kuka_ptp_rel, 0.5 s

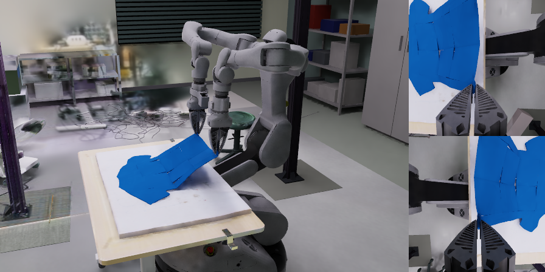R joints 24 -43 -105 -134 92 -79 3, 343 -108 160, 6 0 -100, 100 0 6, 8. L joints -26 57 108 -144 -68 79 -24, 348 165 162, 7 0 -100, -100 0 -7, 8. Camera 961 1686 828, -32 -88 -34, -94 34 0

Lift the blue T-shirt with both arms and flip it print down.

R: PTP_REL {A1 -4.93, A2 3.63, A3 -12.00, A4 -1.17, A5 4.49, A6 9.79, A7 -17.51}
R: GRIP(0.0)
L: PTP_REL {A1 9.61, A2 -1.28, A3 7.12, A4 -0.31, A5 -7.36, A6 -3.83, A7 22.48}
L: GRIP(0.0)
